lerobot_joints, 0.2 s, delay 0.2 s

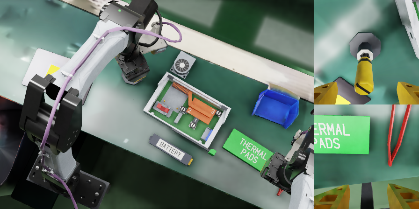R joints -8 80 56 -66 0 0, 220 -262 102, 0 0 -100, -14 -99 0, 36. L joints -6 107 87 -70 0 32, 345 194 113, -1 0 -100, -62 -78 0, 61. Camera 57 -7 1064, 22 9 -97, 39 -92 0
{"right_j1.pos": -8.3, "right_j2.pos": 79.9, "right_j3.pos": 55.7, "right_j4.pos": -65.6, "right_j5.pos": 0.0, "right_j6.pos": -0.5, "right_grip.pos": 39, "left_j1.pos": -6.2, "left_j2.pos": 107.3, "left_j3.pos": 87.0, "left_j4.pos": -70.2, "left_j5.pos": 0.1, "left_j6.pos": 32.3, "left_grip.pos": 65}

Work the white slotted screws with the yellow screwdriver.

{"right_j1.pos": -8.3, "right_j2.pos": 79.9, "right_j3.pos": 55.7, "right_j4.pos": -65.6, "right_j5.pos": 0.0, "right_j6.pos": -0.5, "right_grip.pos": 39, "left_j1.pos": -6.2, "left_j2.pos": 109.5, "left_j3.pos": 82.9, "left_j4.pos": -63.7, "left_j5.pos": 0.2, "left_j6.pos": 31.8, "left_grip.pos": 65}
